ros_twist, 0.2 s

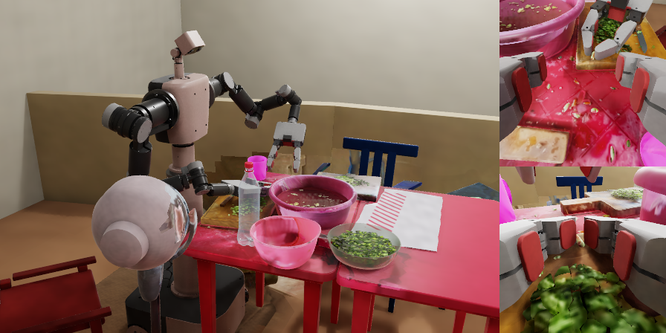R 394 94 45, 41 87 -26, 90 -43 -1, 13. L 409 191 107, 7 -82 -57, -100 -8 -2, 105. Camera 957 -1736 844, -32 88 -34, 94 35 0

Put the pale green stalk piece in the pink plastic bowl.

right_twist: {linear: {x: -0.001, y: 0.001, z: 0.014}, angular: {x: 0.00, y: 0.00, z: 0.00}}
right_gripper: {position: 0.013}
left_twist: {linear: {x: 0.000, y: 0.000, z: 0.000}, angular: {x: 0.00, y: 0.00, z: 0.00}}
left_gripper: {position: 0.106}
